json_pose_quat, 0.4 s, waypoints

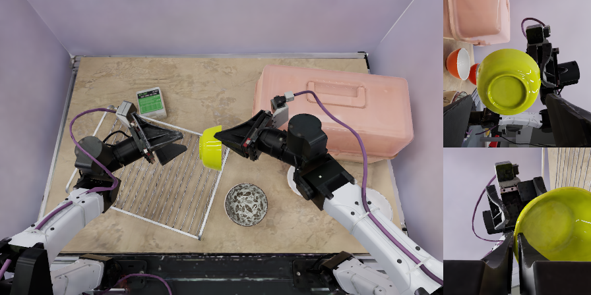R 311 -11 290, 53 81 -26, -16 -21 -97, 4. L 317 95 245, 49 -87 -1, 0 -1 100, 83. Camera 79 -16 847, 34 1 -94, 0 -100 -1
{"right": {"position": [0.311, -0.011, 0.290], "rotation": [0.585, -0.758, 0.234, -0.170], "gripper": 0.004}, "left": {"position": [0.317, 0.095, 0.245], "rotation": [0.679, 0.688, 0.179, 0.183], "gripper": 0.083}}

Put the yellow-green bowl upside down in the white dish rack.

{"right": {"position": [0.311, -0.011, 0.289], "gripper": 0.000}, "left": {"position": [0.307, 0.067, 0.239], "rotation": [0.674, 0.693, 0.187, 0.173], "gripper": 0.082}}
